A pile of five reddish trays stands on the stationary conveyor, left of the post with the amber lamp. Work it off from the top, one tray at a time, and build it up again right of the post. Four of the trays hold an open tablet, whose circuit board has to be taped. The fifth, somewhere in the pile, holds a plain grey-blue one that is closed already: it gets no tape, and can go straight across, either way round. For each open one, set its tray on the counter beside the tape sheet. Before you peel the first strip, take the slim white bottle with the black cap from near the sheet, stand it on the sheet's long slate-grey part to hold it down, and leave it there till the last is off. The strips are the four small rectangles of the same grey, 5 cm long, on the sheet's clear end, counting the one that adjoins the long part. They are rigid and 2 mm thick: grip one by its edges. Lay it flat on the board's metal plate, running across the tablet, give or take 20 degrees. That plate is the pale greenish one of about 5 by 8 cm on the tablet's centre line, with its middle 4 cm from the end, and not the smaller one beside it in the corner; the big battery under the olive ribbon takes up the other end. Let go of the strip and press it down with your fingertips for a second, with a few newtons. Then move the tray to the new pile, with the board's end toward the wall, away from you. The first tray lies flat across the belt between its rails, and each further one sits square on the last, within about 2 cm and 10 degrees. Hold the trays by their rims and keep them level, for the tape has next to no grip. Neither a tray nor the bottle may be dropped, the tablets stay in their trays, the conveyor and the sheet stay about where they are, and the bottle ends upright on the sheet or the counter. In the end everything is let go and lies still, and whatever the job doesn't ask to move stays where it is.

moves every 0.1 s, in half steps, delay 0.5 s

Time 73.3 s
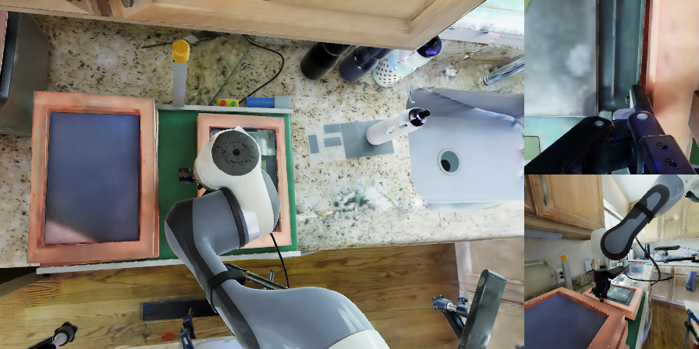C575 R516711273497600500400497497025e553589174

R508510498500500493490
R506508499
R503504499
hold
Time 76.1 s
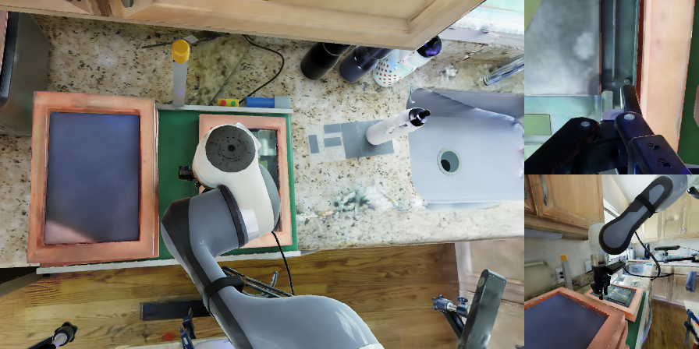C575 R518703273501600499400501498035e551587170

R395484502497500508510
R416498506497500508500
R417504511497500508507
R415504517497500505507
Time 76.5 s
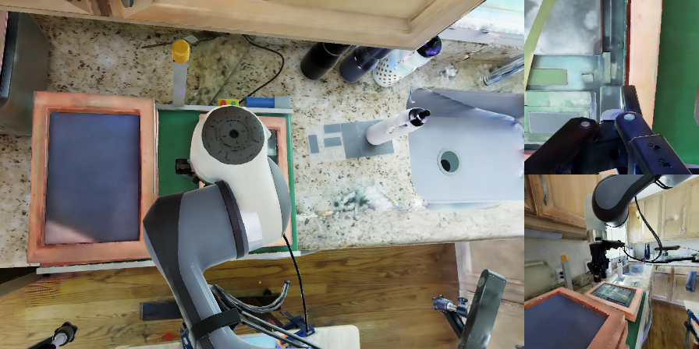C575 R515679272504600501400504498036e546583160

R409504520497500505507
R417504518
R436520518
R457532520
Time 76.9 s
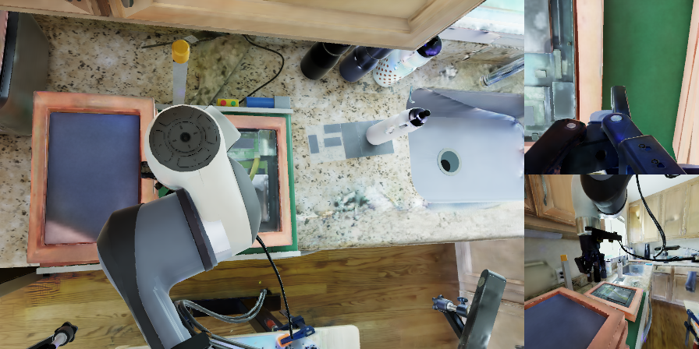C575 R503675270503600501400503498046e544583159

R471540519
R474538522
R475534524
R476526523
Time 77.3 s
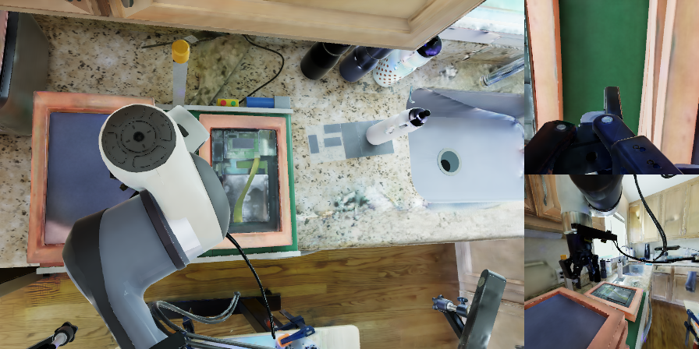C575 R491675269502600501400502498054e544585163

R482522521
R484520521
R487522520
R490524520
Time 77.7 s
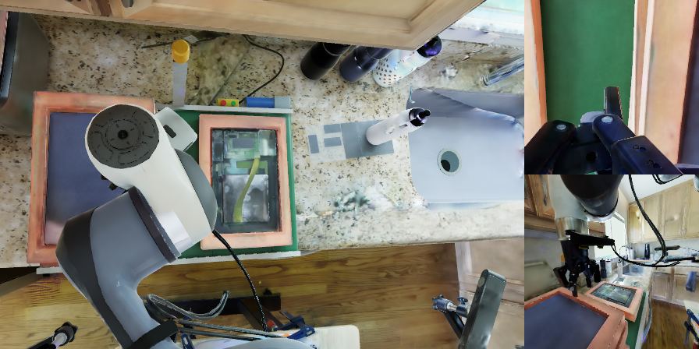C575 R487681269502600499400502497054e544586168

R491524518
R491520518
R492514516
R492510516
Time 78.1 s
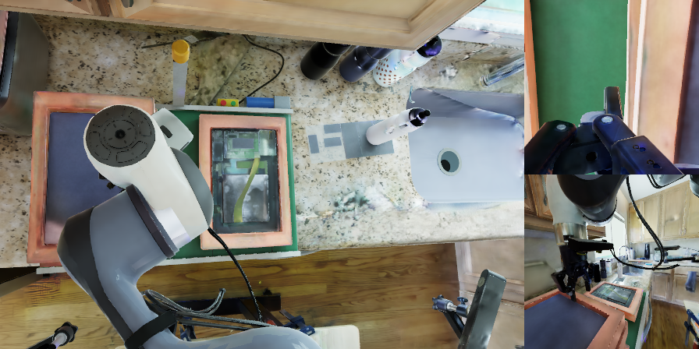C575 R485684269501600498400501497054e544587170

R492508516
R492508516
R494508513
R496508510
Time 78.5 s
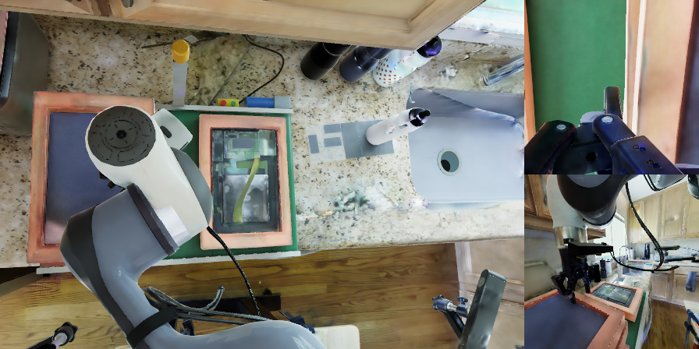C575 R485686270501600498400501497054e545588171

R498504506
R500500504
R498496503
R499494502
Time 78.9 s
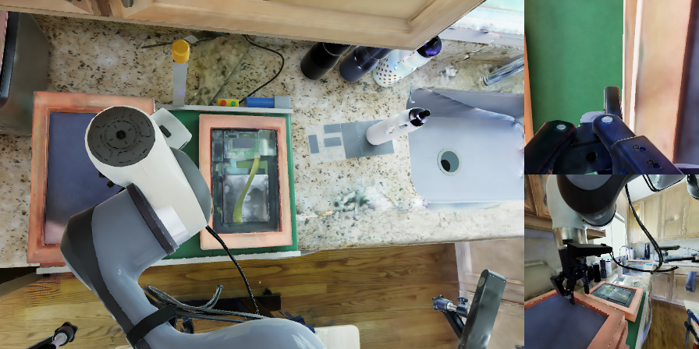C575 R484686271500600499400500497054e545588172

R499494502
hold
hold
hold
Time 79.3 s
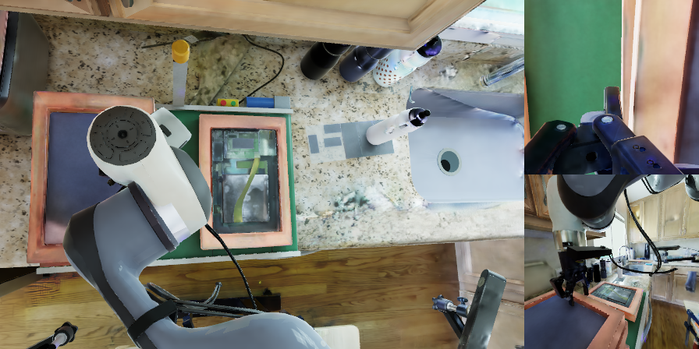C575 R484687271500600500400500498054e545588173

hold
hold
R501500498500500500460
R501500498500500500460
R501500498500500500460
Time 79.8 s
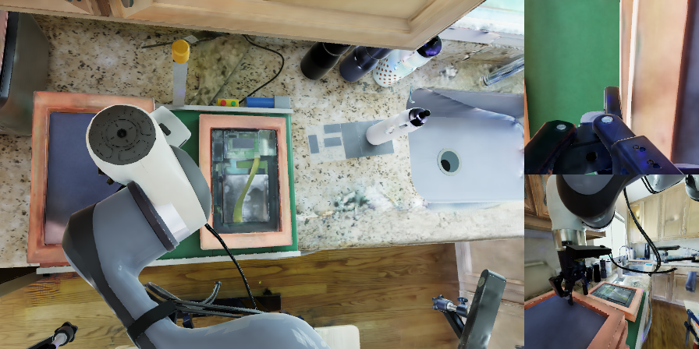C575 R484687272500600500400500498054e545588173

R501500498500500500465
R498500496500500500476
R498500496500500500475
R498500496500500500475
hold
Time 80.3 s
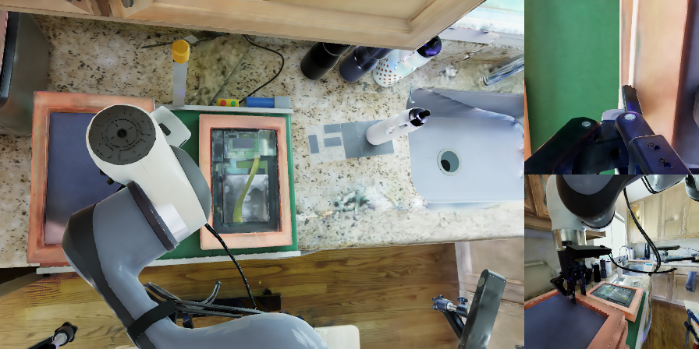C575 R484687272500600500400500498030e545588173

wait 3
R498492496
R498486496
R498468496
R498450496
R498436496
R498424499
R498432503
R498446503
R497460501
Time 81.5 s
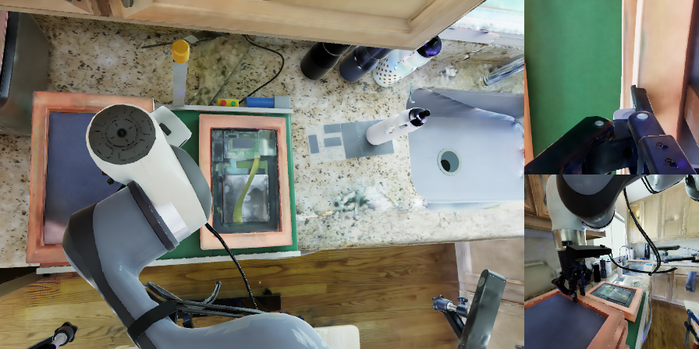C575 R484687272500600500400500498024e545588173

R496468500
R496470500
R496470500
R499472502
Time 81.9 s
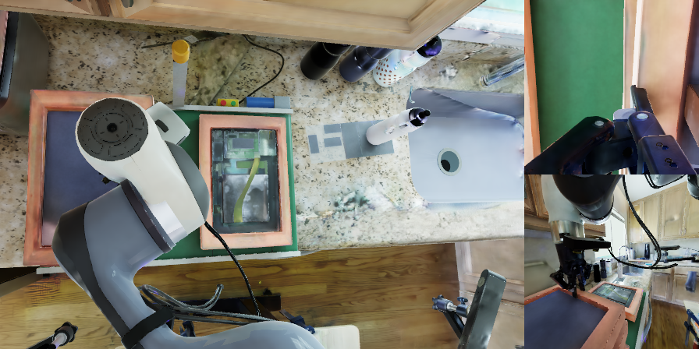C575 R484681272502600500400502497024e544588171

R502478501
R504488500
R506498502
R504504500
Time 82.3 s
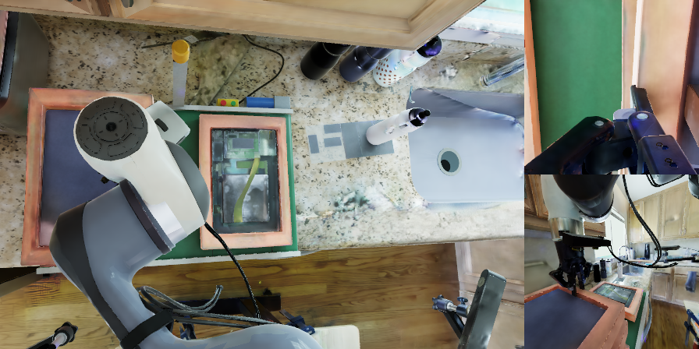C575 R484680272502600500400502498024e544588171

R502506501
R500506500
R498506499
R497506498
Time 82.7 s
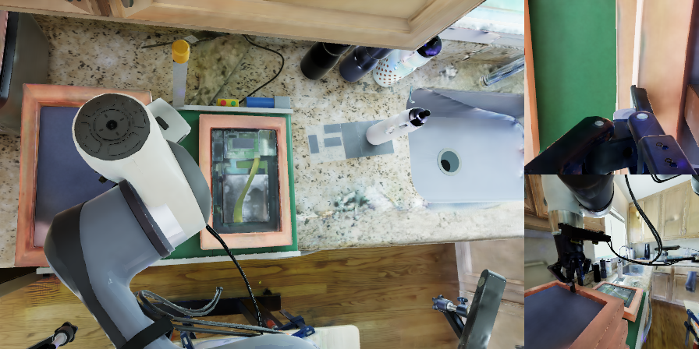C575 R484676272500600500400500498024e544587169

R496506500
R497504501
R499504502
R498502503
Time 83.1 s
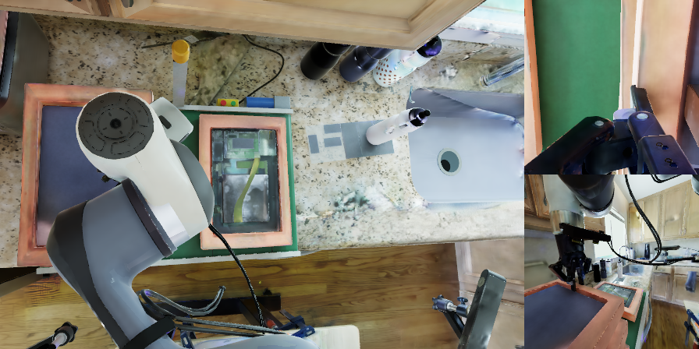C575 R484676272500600500400500498024e544587169

R498502503
R498502503
R498502503
R516500501
R536500499
R564498496
R588496492
R595490489
R602486485505500496490
R604484481506500494490
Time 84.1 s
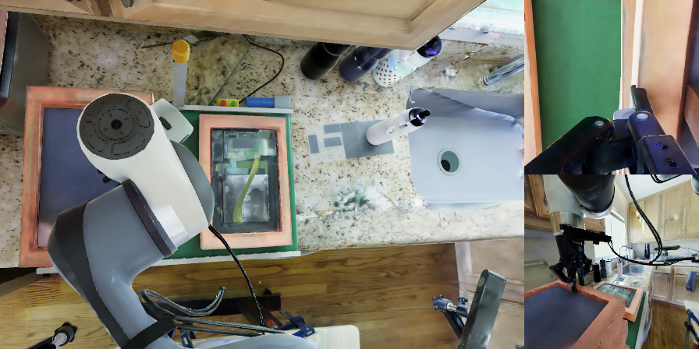C575 R485677271500600500400500498024e544587169

R606484480506500494490
R577486483505500496490
R579488484505500496490
R582488486505500496490
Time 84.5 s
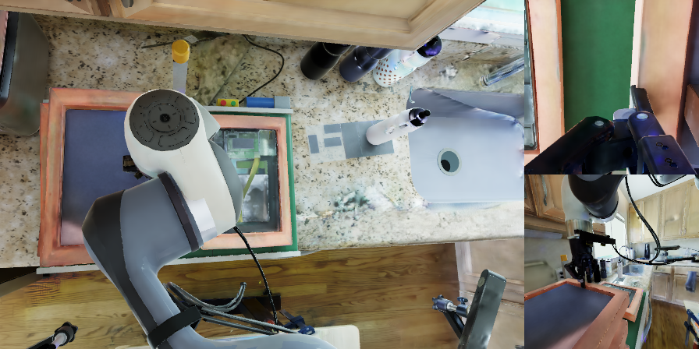C575 R495678272498600497400498497024e546586166

R595490489
R576488489
R579488491
R584488492
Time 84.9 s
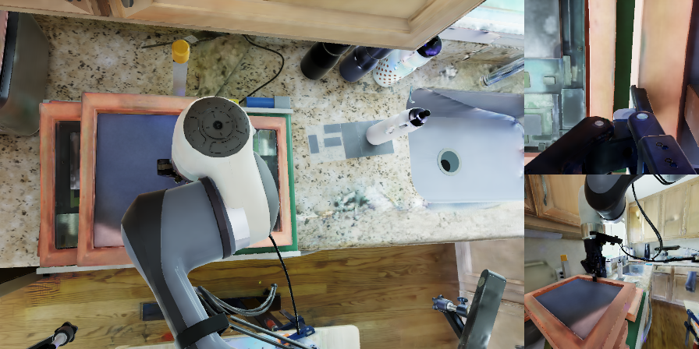C575 R507677271499600498400499497024e546584161

R594486494
R574488492
R577488495
R580488494
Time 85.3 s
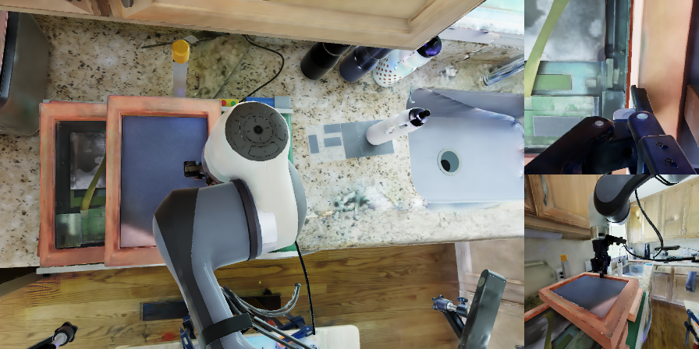C575 R520677270499600498400499497024e546582157

R590488496
R573488494
R576488496
R577490499
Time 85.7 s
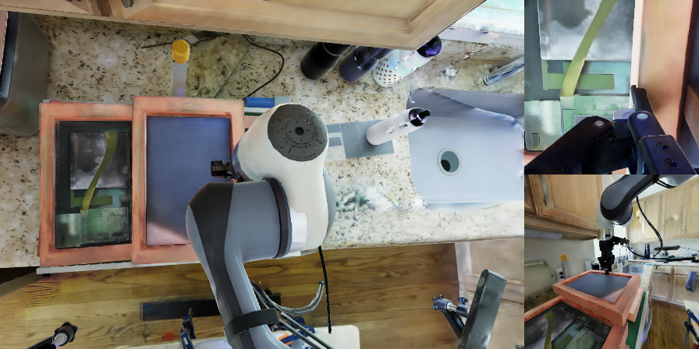C575 R531677271500600498400500497024e547582156

R587490501
R569490499
R568508501
R566528504
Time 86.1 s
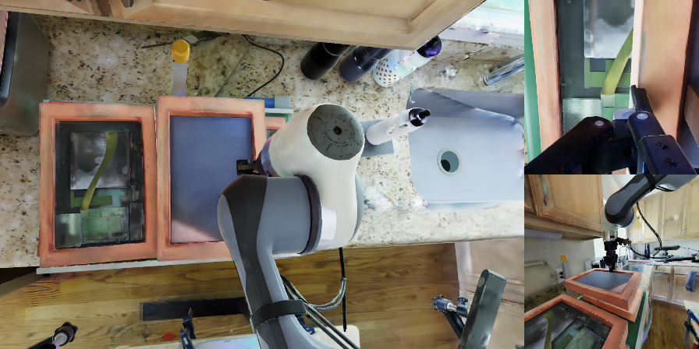C575 R543677272500600499400500497024e548582156

R569542506
R556568505
R542584505
R527588503
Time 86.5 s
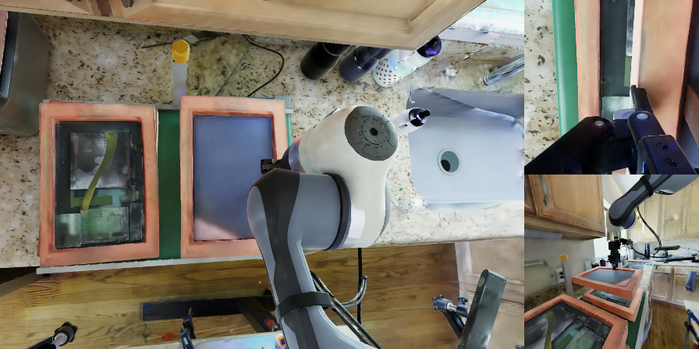C575 R554677273500600499400500498024e550582156

R519570500
R515558498499498494490
R514546497500498493490
R514538497500498493490
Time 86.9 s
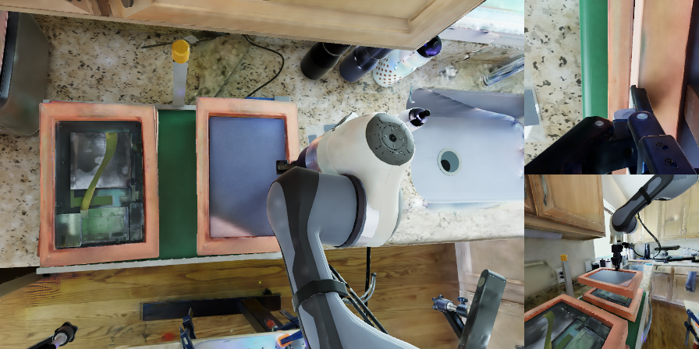C575 R562683273499600500400499498024e552583158

R514534497500498493490
R512530496500498493490
R512524496500498493490
R512522496498498492490
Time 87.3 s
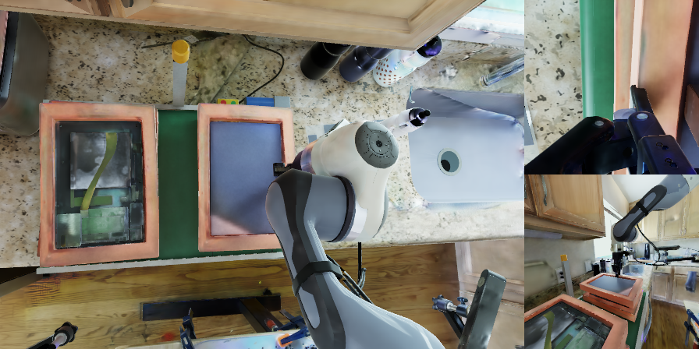C575 R563694274497600500400497498024e555584163

R512520496498498492490
R512520496498500492490
R512522496500500493490
R512518496500500493490
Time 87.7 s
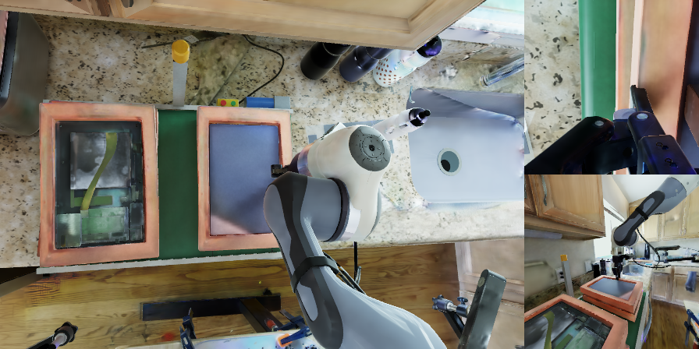C575 R563699274497600500400497498024e557585165

R510512495498500492490
R509508496498500492490
R509504496499500490490
R509504496499500490490
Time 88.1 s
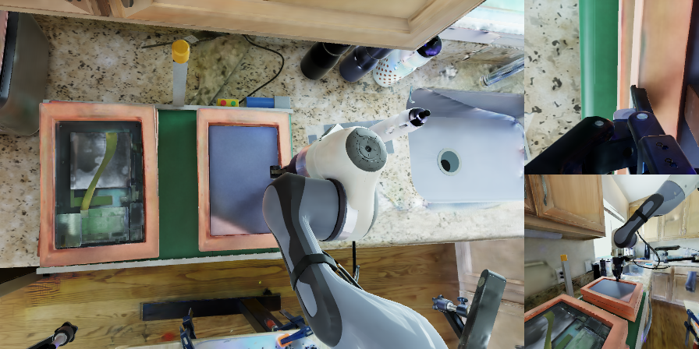C575 R563702274497600500400497497024e557585166

R509504496499500490490
R509504496500498493490
R509504496
R508502495
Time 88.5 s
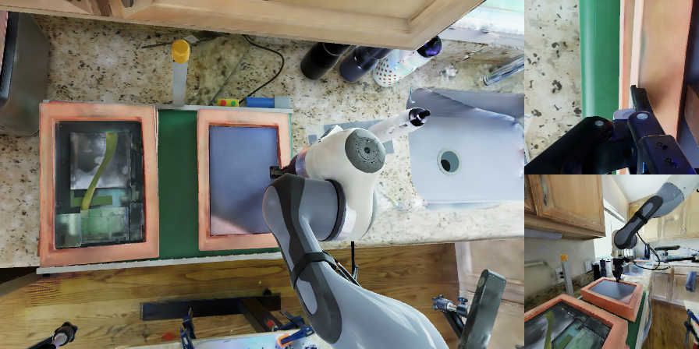C575 R563703274496600500400496498024e558586167

R508502495
R508502495
R506502494
R506502494
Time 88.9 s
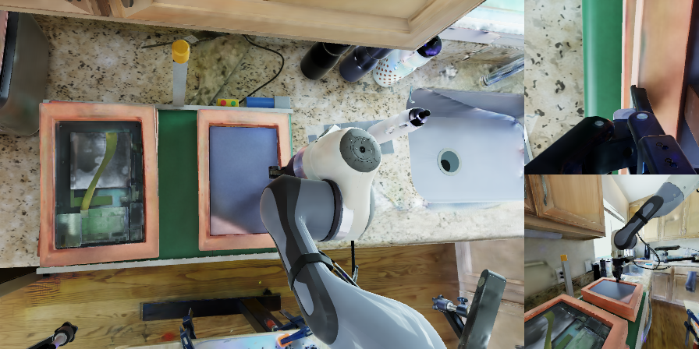C575 R563704274498600500400498498025e557586167

R506502494
R505500496
R505500496
R505500496
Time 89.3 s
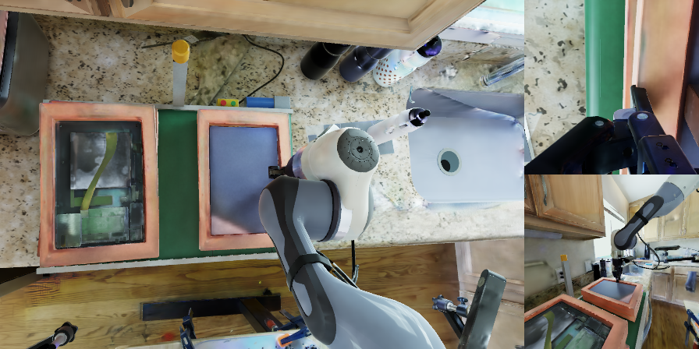C575 R564704274500600500400500497024e557586167

R503500495
R503500495
R503500495
R503500495
R502500497
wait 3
R498500499499500502514
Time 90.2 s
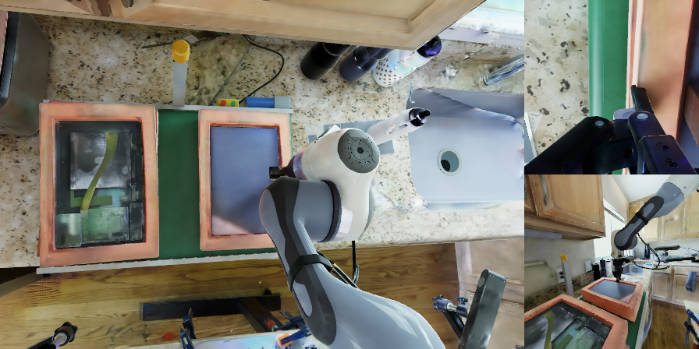C575 R564704274500600500400500497024e557586167

R498500499499500502512
R498500499499500502512
R496500500499500502505
R489500502
R486498503
